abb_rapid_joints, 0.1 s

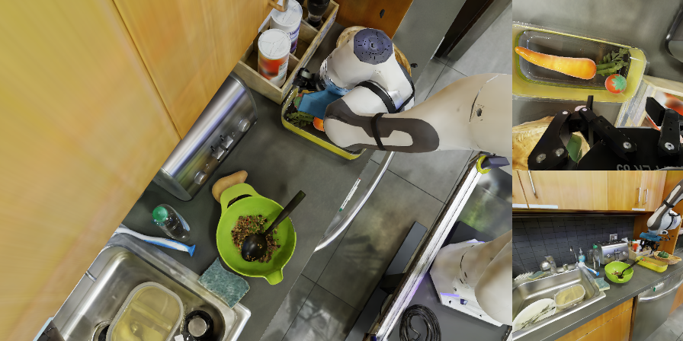R joints -14 5 -3 -139 4 158 56, 526 -159 122, 22 -4 -98, 95 23 20, 76. Camera 407 307 1194, 13 -21 -97, -85 -53 0
MoveAbsJ [-13.9,5.1,-3.1,-138.7,4.4,157.5,55.6], vmax, fine, tool0;
g_MoveTo 75.7;

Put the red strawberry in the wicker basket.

MoveAbsJ [-14.4,10.6,-2.0,-137.7,6.2,162.7,48.5], vmax, fine, tool0;
g_MoveTo 51.9;
